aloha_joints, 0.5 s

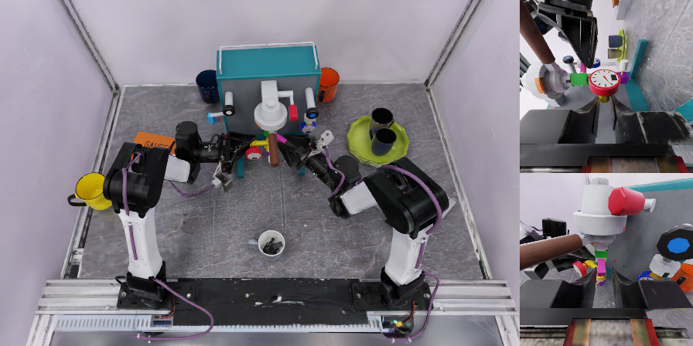R joints 28 109 34 87 -19 1, 379 -31 172, 65 73 23, 74 -67 3, 30. L joints -12 118 52 53 76 105, 402 60 131, 2 -100 -5, 2 5 -100, 20. Camera -162 11 952, 49 3 -87, 1 -100 -2
[-0.209, 2.059, 0.906, 0.922, 1.334, 1.830, 0.23, 0.497, 1.901, 0.602, 1.526, -0.329, 0.026, 0.35]

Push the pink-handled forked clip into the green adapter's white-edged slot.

[-0.209, 2.065, 0.907, 0.913, 1.334, 1.832, 0.00, 0.514, 1.907, 0.631, 1.505, -0.324, 0.035, 0.36]
